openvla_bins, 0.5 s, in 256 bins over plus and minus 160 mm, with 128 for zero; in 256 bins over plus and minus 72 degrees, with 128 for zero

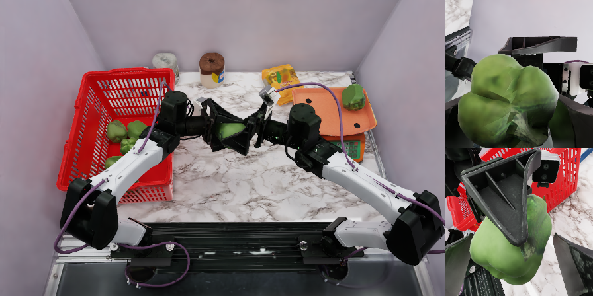R 33 -51 779, -91 -31 29, 41 -51 76, 101. L 39 -50 786, 95 -8 31, 13 -79 -60, 72. Camera 959, 0 -49 -87

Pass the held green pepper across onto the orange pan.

122 136 137 126 128 127 249 128 128 128 128 128 128 79
